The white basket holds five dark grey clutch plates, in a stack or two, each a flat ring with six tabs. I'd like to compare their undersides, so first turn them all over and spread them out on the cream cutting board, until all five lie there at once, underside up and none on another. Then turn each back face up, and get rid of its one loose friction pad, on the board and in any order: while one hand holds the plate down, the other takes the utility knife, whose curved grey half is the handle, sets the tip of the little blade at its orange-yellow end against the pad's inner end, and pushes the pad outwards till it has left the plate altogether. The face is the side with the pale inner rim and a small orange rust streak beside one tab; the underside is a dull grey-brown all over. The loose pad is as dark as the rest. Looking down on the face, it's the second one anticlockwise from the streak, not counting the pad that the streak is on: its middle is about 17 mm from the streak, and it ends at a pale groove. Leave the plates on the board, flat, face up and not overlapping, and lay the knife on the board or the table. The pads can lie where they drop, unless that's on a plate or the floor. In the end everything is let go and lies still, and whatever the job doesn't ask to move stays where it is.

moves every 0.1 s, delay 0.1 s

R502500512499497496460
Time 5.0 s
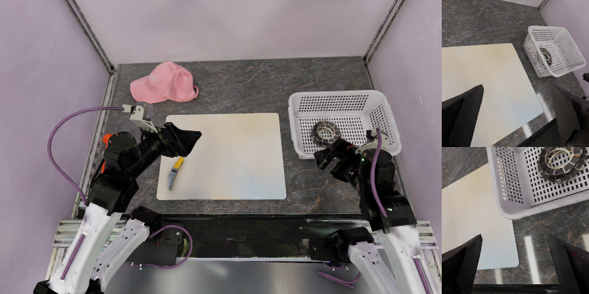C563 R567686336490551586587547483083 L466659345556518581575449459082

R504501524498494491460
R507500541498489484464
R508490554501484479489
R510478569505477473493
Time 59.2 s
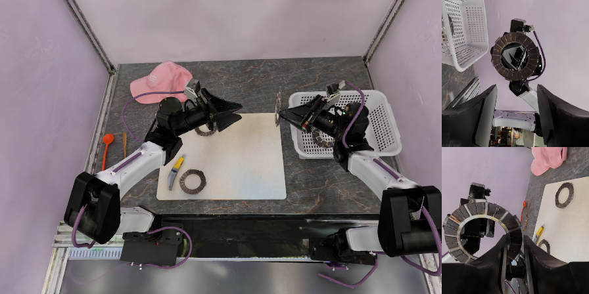C563 R532673368423504563519597517020 L503662362589503546504400499048

R465497493492497520490 L504482500508504496500
R467497496496499514490 L504483500507504497500
R471498499498501509490 L504483500507504497500
R476494499502501506490 L504485499506504497500
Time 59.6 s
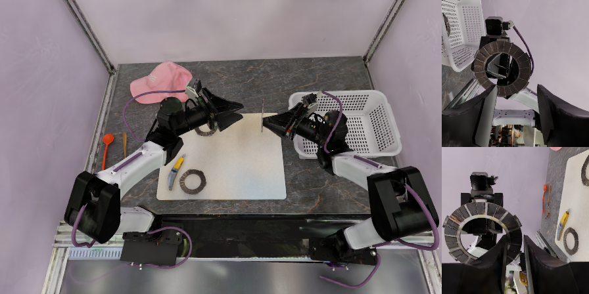C563 R520678364417502556506600505020 L503661362589502546504400497048

R478488499504501505490 L502488497505504498500
R487484501506502505490 L501494497503503499500
R494480504507503505490 L500498498
R501478507508504505490
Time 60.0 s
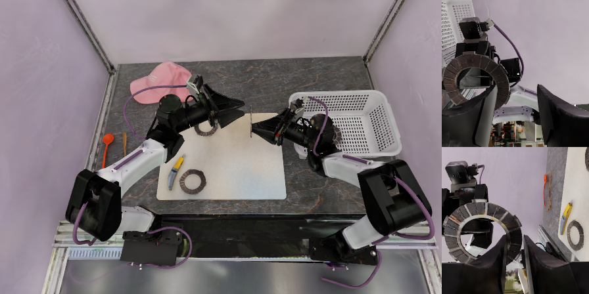C563 R513681362415505553506600500019 L504657362590497542501400492048

R502477507509505505490 L500502502
R502477507509505505490 L499502502
R502477507509505505490 L499502502
R502479505508504504490 L499501501
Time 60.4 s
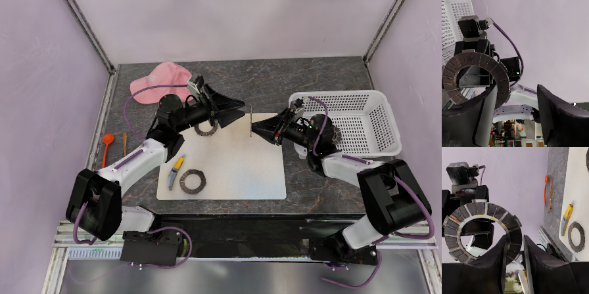C563 R513680363416503554504600501019 L504657361591497542501400492048

R501482503507502503490
R500486501505501502490
R500489500504500502490
R500491500503500501490
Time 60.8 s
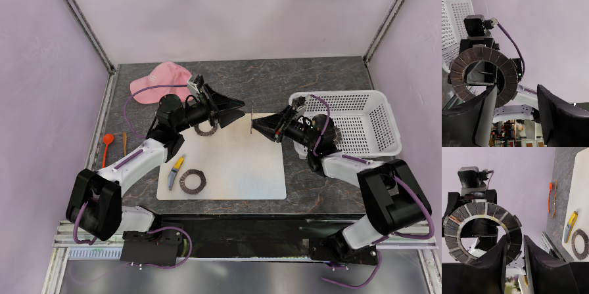C563 R513677364417499556502600505019 L504657362591497542501400492048

R500494499
R500496499
R500498499
hold
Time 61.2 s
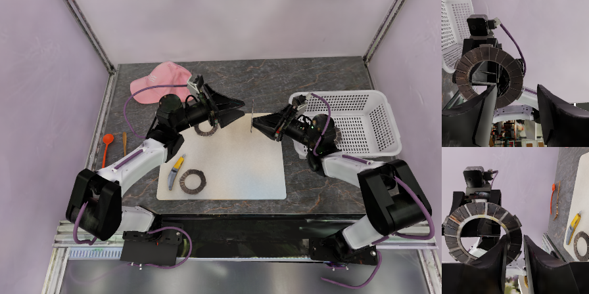C563 R513676364418497556501600507019 L504657362591497542501400492048

hold
hold
hold
R500502499
